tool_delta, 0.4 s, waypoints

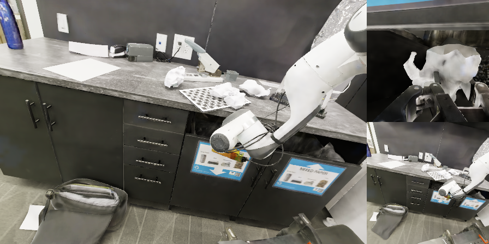R 353 469 754, 50 32 81, -86 10 49, 34. Camera 347, 9 53 84, 99 -17 0

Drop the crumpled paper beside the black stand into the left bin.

R490523524497491499466
